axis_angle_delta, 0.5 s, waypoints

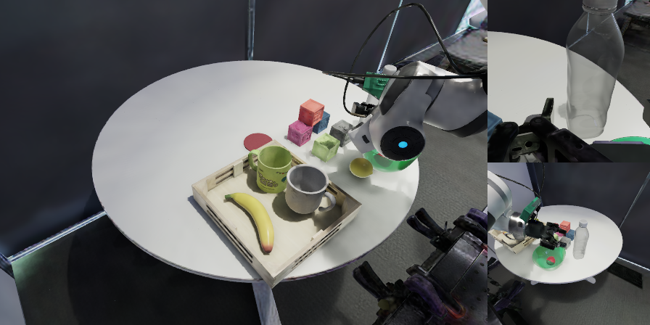R 538 -235 132, 52 -77 -37, -83 -56 0, 88. Camera 218 496 606, 56 -44 -70, -61 -79 0

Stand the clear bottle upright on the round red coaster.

position: 2.6 -4.1 -0.8; rotation: -0.06 -0.08 1.00 2.9
